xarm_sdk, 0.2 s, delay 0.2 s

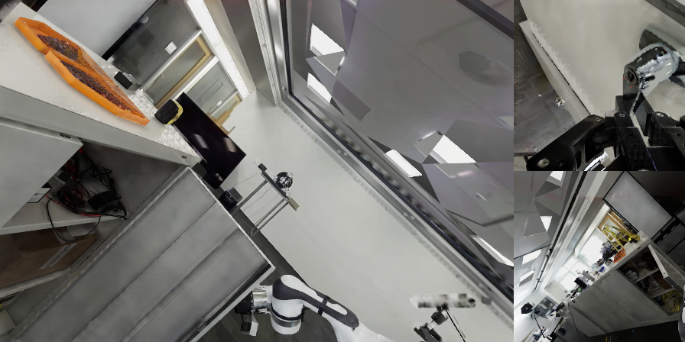R 669 -231 -329, 39 64 -67, -30 77 56, 16. Camera 353 519 159, 59 -80 -6, -53 -44 72
arm.set_servo_cartesian([669.0, -231.2, -329.3, 139.8, 29.5, 179.0])
arm.set_gripper_position(152)

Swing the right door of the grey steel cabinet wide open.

arm.set_servo_cartesian([677.3, -244.7, -328.5, 138.1, 29.8, 181.1])
arm.set_gripper_position(2)
